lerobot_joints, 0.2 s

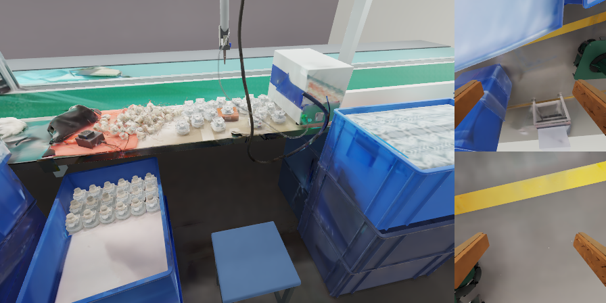R joints 116 -88 73 77 -10 -51 -159, 358 -433 -393, 25 -3 -97, 0 -100 4, 72. L joints -61 23 3 -65 -89 125 7, 486 774 208, -30 1 -96, -7 -100 1, 72. Base. Head 0 37. Camera 339 1 523, 80 0 -60, 0 -100 0
{"right_j1.pos": 116.4, "right_j2.pos": -87.9, "right_j3.pos": 73.3, "right_j4.pos": 77.4, "right_j5.pos": -10.0, "right_j6.pos": -51.0, "right_j7.pos": -158.6, "right_grip.pos": 100, "left_j1.pos": -61.0, "left_j2.pos": 22.7, "left_j3.pos": 3.4, "left_j4.pos": -65.2, "left_j5.pos": -89.1, "left_j6.pos": 124.9, "left_j7.pos": 7.1, "left_grip.pos": 100, "forward.pos": 0.0, "left.pos": 0.0, "turn_left.pos": 0.0, "pan.pos": 0.0, "tilt.pos": 37.0}

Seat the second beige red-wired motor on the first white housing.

{"right_j1.pos": 116.4, "right_j2.pos": -87.9, "right_j3.pos": 73.3, "right_j4.pos": 77.4, "right_j5.pos": -10.0, "right_j6.pos": -51.0, "right_j7.pos": -158.6, "right_grip.pos": 100, "left_j1.pos": -61.0, "left_j2.pos": 22.7, "left_j3.pos": 3.4, "left_j4.pos": -65.2, "left_j5.pos": -89.1, "left_j6.pos": 124.9, "left_j7.pos": 7.1, "left_grip.pos": 100, "forward.pos": 8.9, "left.pos": 3.9, "turn_left.pos": -0.9, "pan.pos": 0.0, "tilt.pos": 36.9}
